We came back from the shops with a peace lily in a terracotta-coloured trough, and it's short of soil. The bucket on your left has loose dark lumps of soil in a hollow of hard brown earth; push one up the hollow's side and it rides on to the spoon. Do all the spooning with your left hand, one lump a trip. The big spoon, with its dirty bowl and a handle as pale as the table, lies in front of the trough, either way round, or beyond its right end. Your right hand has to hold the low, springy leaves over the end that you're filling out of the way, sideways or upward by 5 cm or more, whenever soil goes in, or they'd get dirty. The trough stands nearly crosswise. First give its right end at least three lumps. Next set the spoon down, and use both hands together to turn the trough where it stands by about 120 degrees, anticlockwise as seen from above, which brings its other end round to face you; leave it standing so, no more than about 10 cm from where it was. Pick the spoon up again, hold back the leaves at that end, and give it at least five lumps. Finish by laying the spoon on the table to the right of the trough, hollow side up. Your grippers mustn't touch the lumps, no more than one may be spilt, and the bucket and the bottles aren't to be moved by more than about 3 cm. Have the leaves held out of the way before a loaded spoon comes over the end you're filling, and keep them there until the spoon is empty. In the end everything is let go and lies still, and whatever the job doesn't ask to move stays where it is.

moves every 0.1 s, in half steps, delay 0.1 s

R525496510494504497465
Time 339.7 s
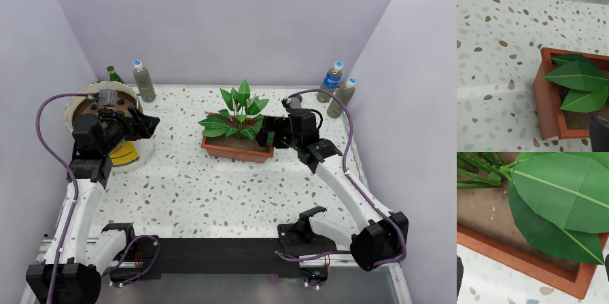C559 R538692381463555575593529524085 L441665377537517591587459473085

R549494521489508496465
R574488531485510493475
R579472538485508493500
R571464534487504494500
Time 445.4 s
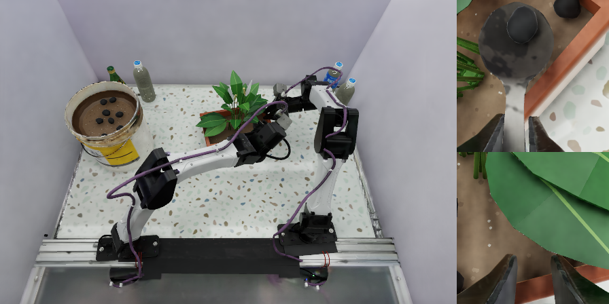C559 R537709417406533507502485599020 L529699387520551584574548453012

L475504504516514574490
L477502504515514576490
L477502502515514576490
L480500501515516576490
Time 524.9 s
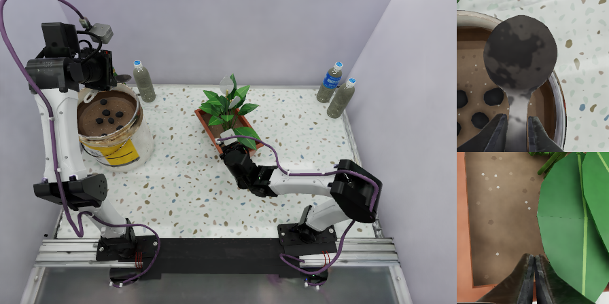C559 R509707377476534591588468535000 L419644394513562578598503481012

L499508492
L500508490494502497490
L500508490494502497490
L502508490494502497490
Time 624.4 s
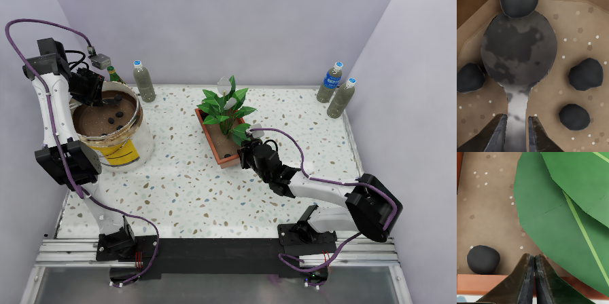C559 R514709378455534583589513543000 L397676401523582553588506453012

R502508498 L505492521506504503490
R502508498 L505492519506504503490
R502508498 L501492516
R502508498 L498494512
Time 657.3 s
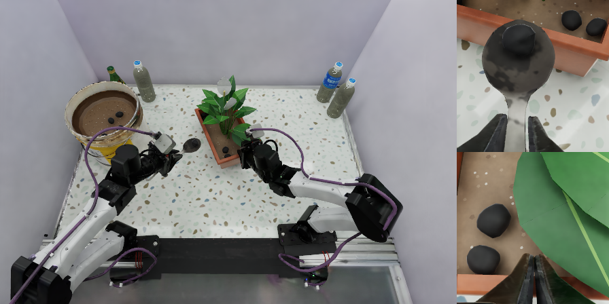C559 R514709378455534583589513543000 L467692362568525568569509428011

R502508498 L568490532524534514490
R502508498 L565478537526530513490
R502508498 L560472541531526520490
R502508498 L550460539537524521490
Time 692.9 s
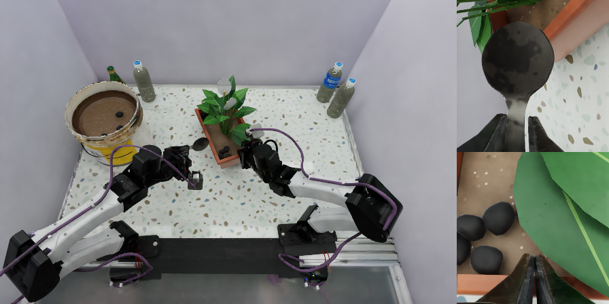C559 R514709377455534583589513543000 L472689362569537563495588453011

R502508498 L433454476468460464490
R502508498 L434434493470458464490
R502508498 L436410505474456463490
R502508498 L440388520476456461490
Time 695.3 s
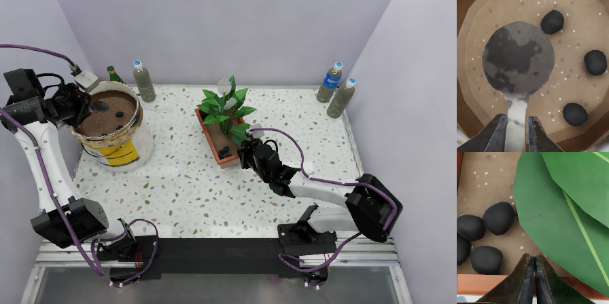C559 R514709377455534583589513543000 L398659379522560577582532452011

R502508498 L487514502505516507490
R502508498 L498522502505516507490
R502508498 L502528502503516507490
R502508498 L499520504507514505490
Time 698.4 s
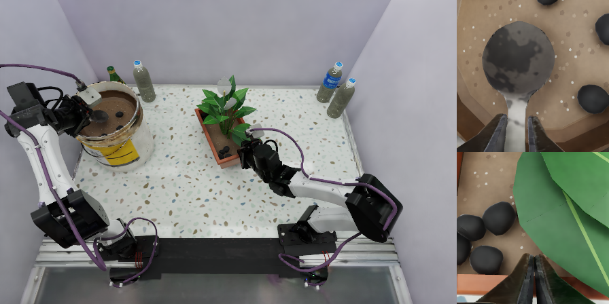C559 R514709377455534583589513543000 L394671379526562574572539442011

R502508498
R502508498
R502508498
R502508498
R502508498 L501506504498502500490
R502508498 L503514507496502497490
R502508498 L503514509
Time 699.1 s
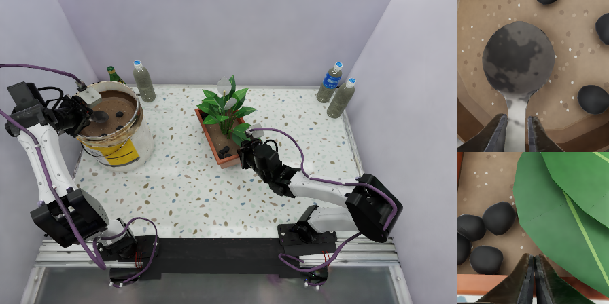C559 R514709377455534583589513543000 L394671379526562574572538442011

R502508498 L503514509496502497490
R502508498 L505514509496504497490
R502508498 L505514509
R502508498 L505514509496504497490
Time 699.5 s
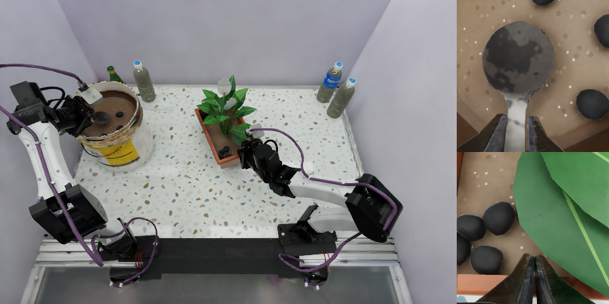C559 R514709377455534583589513543000 L394674381528563572572535441011

R502508498 L507512509
R502508498 L505510507496502499490
R502508498 L505508507
R502508498 L503506505
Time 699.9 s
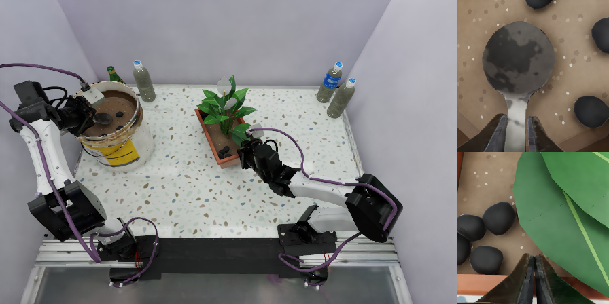C559 R514709377455534583589513543000 L395676382530564570572534439011

R502508498
R502508498
R502508498
R502508498
R502508498
R502508498
R502508498
R502508498 L506498503500504500490
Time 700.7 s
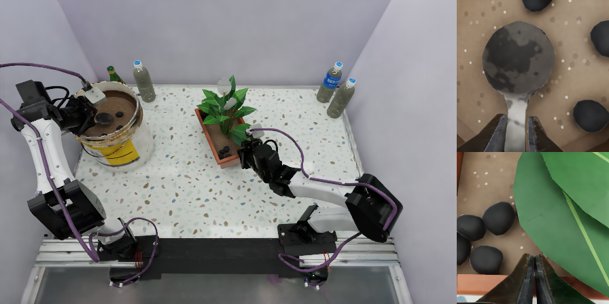C559 R514709377455534583589513543000 L395676382530565570572533439011

R502508498 L513498508500506500490
R502508498 L518498511500508500490
R502508498 L520498514500510500490
R502508498 L516498511500508500490
R502508498 L512496510500506500490
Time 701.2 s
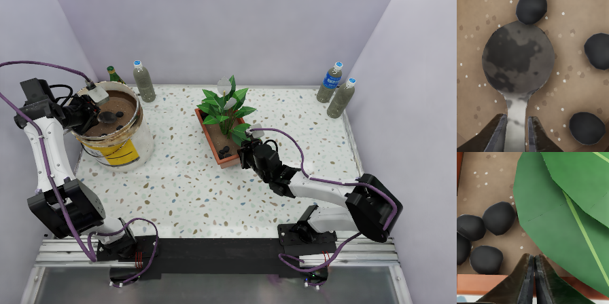C559 R514709377455534583589513543000 L398676384532565569570533436011

R502508498 L515496509500506500490
R502508498 L515496509500506500490
R502508498 L511496506
R502508498 L506496503
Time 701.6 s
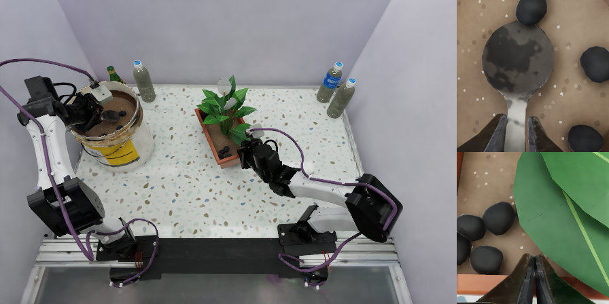C559 R514709377455534583589513543000 L400676385534565568568533434011

R502508498
R502508498
R502508498
R502508498
R502508498
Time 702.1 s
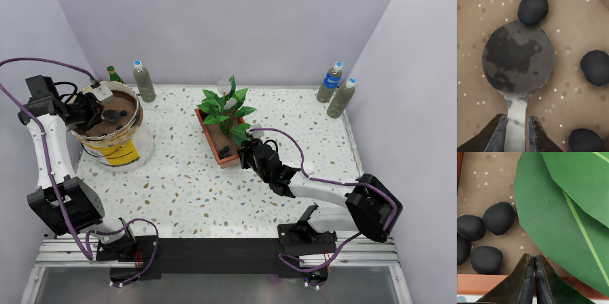C559 R514709377455534583589513543000 L400676386534565568567533434011

R502508498
R502508498
R502508498
R502508498
R502508498
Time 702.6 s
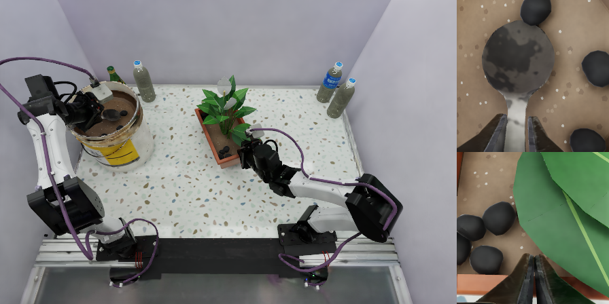C559 R514709377455534583589513543000 L400676386534565568567533434011

R502508498
R502508498
R502508498
R502508498
R502508498 L505502505500504500490
R502508498 L512502510500506500490
R502508498 L518504513500508500490
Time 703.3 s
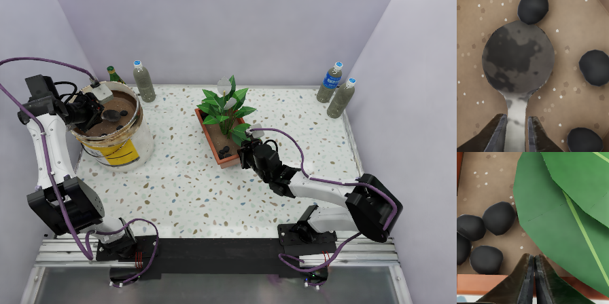C559 R514709377455534583589513543000 L401676386535565567567533434011

R502508498 L520504514500508500490
R502508498 L520502514500508500490
R502508498 L518500515500508500490
R502508498 L517502517500508500490
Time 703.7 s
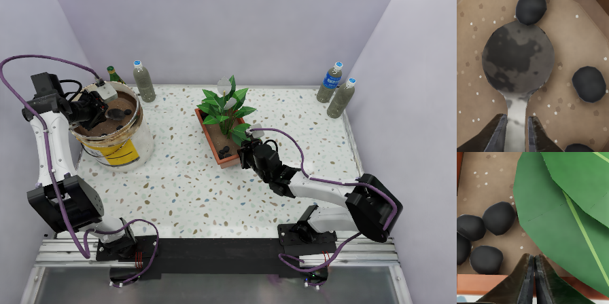C559 R514709377455534583589513543000 L404676387537566566565532431011

R502508498 L518502515500508500490
R502508498 L518504513500508500490
R502508498 L518502513500508500490
R502508498 L512502510
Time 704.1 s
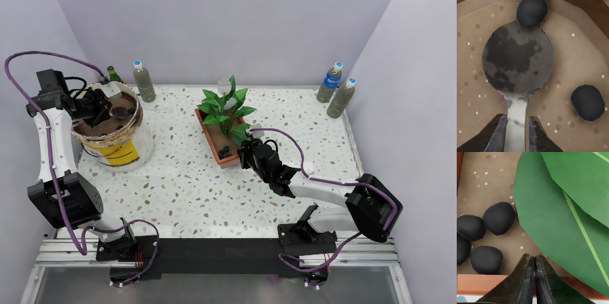C559 R514709377455534583589513543000 L407676390540566564562532428011

R502508498 L510500510
R502508498 L509500508502504500490
R502508498 L511498508
R502508498 L513496508502506500490
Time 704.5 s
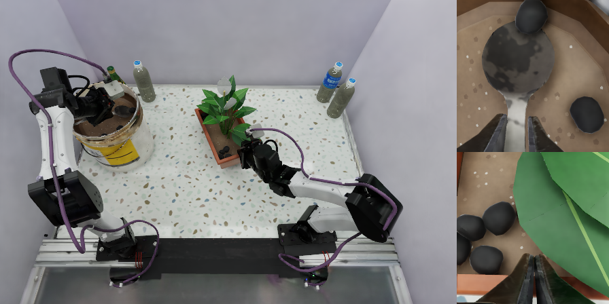C559 R514709377455534583589513543000 L408676391541566563560532427011

R502508498 L512494510502506500490
R502508498 L512494510504506501490
R502508498 L509498508
R502508498 L506500503
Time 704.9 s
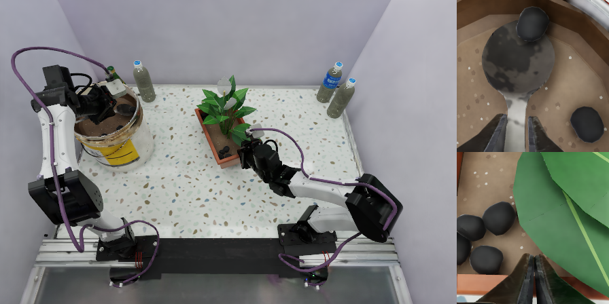C559 R514709377455534583589513543000 L410675392542565563559533426011

R502508498
R502508498
R502508498
R502508498
R502508498
R502508498
R502508498 L504496503
R502508498 L506492503
R502508498 L508488503504502501490
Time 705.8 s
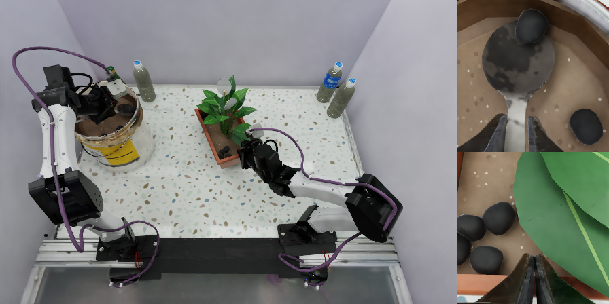C559 R514709377455534583589513543000 L411675392543565563558533426011

R502508498 L508484503506504501490
R502508498 L510478504508504501490
R502508498 L508472503510504502490
R502508498 L510464504512504502490
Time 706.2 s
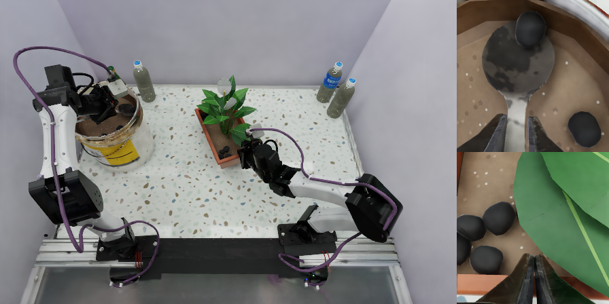C559 R514709377455534583589513543000 L411675392543565562558533425011

R502508498 L511458504514504502490
R502508498 L508456501512498492490
R502508498 L504458499511492482490
R502508498 L499458496509486469490
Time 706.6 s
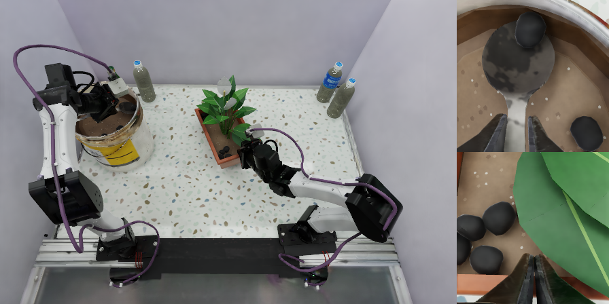C559 R514709377455534583589513543000 L412674393544564563557534425011

R502508498 L497458493509482461490
R502508498 L496470489508478455490
R502508498 L500486488504478450490
R502508498 L506500487503480450490
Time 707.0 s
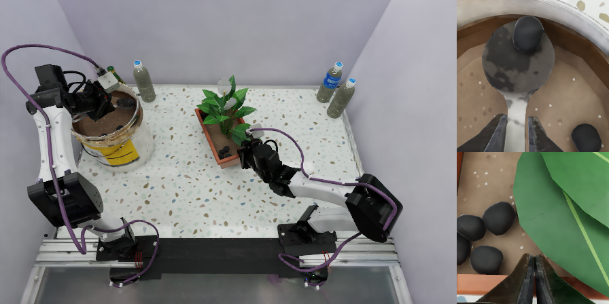C559 R514709377455534583589513543000 L411670393548555568567527431011

R502508498 L506500491504480454490
R502508498 L505496495505484460490
R502508498 L505492495506484463490
R502508498 L503490494506484463490
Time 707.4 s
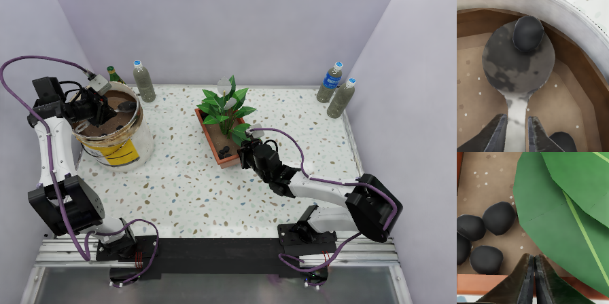C559 R514709377455534583589513543000 L411674391551546572577511438011

R502508498 L503490494507486469490
R502508498 L503486494506490479490
R502508498 L502482498506494487490
R502508498 L502482498505498493490
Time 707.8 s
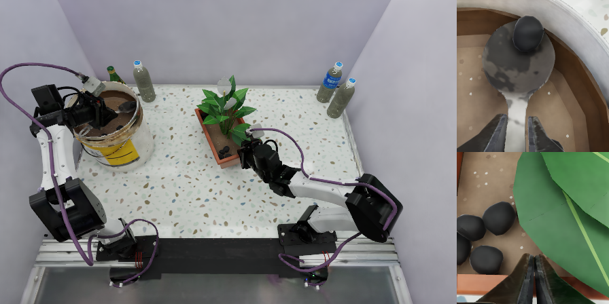C559 R514709377455534583589513543000 L411675391552539576582502443011

R502508498 L501488494503498494490
R502508498 L501490492503498494490
R502508498 L501492494
R502508498 L501494494
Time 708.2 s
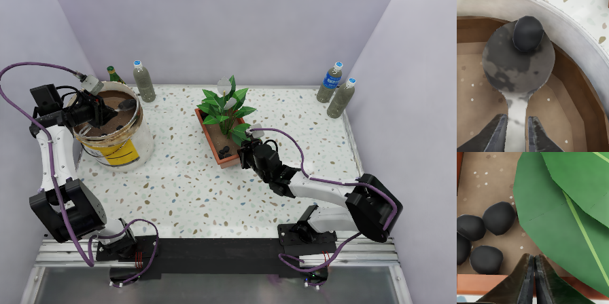C559 R514709377455534583589513543000 L411673391552537577582501443011

R502508498
R502508498
R502508498 L498506500
R502508498 L498506500
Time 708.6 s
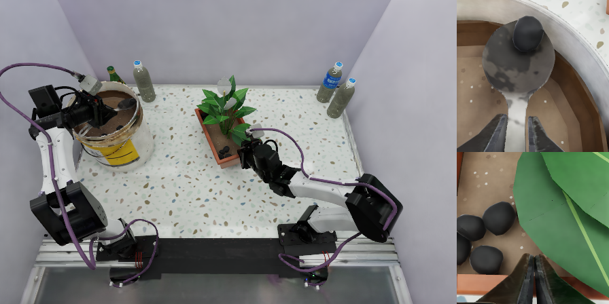C559 R514709377455534583589513543000 L412672391552535578583501444011

R502508498 L498506502
R502508498 L500504502
R502508498
R502508498 L500504502
R502508498
R502508498
R502508498
R502508498
R502508498
R502508498
R502508498
R502508498
R502508498
R502508498
R502508498 L501490496502496498490
R502508498 L500478490507490497490
R502508498 L501466484511486494490
R502508498 L501446480515482492490
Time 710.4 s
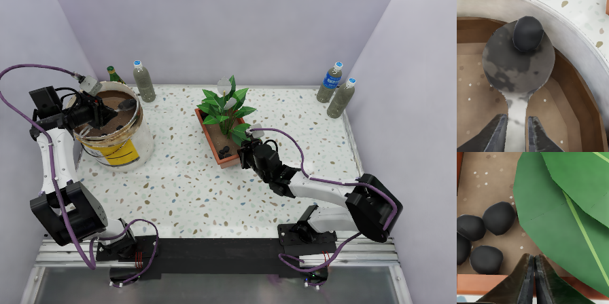C559 R514709377455534583589513543000 L412673390552535578583499445011

R502508498 L502420478521478494490
R502508498 L500408478525476494490
R502508498 L520426465523478494490
R502508498 L538448454519480493490
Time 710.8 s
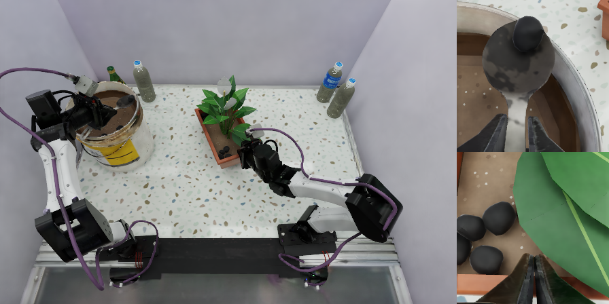C559 R514709377455534583589513543000 L414665386548526584587500451011

R502508498 L549466454515484492490
R502508498 L558476455515490494490
R502508498 L560484459515492494490
R502508498 L560496457513494496490
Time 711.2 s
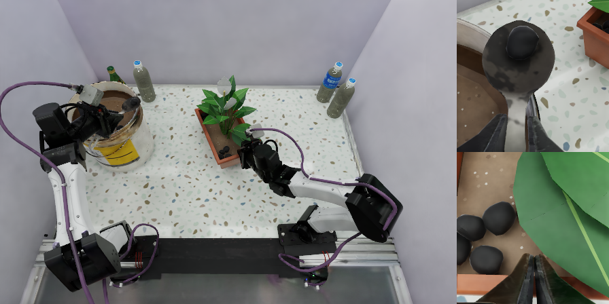C559 R514709377455534583589513543000 L423662378545519587589501454011

R502508498 L539494472511492498490
R502508498 L537494474510494500490
R502508498 L541500476510496500490
R502508498 L552514470510498500490
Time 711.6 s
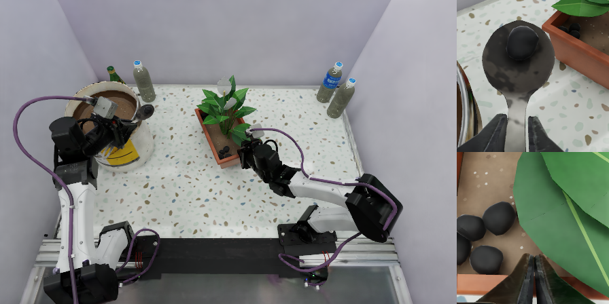C559 R514709377455534583589513543000 L433663371548516586587501451011

R502508498 L562520468510504500490
R502508498 L560518472512506502490
R502508498 L552516480512504502490
R502508498 L551524488510508504490
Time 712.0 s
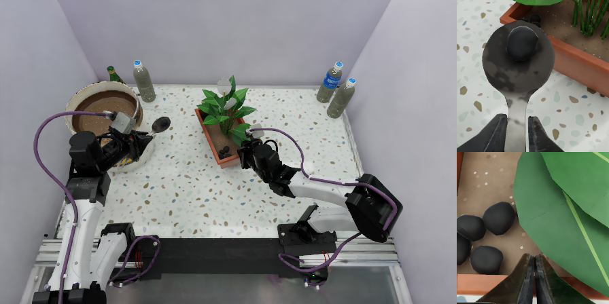C559 R514709377455534583589513543000 L446670364557515581582502443011

R502508498 L550530492509510506490
R502508498 L545528496511510506490
R502508498 L549530500511514506490
R502508498 L550528503515518509490
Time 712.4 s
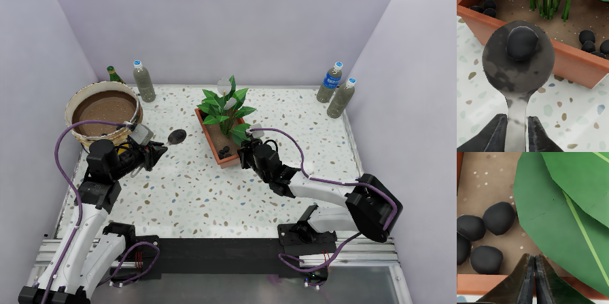C559 R514709377455534583589513543000 L456679360565518574575502433011

R502508498 L550524506515518509490
R502508498 L554524519518520513490
R502508498 L560528530518520515490
R502508498 L560526539520520516490
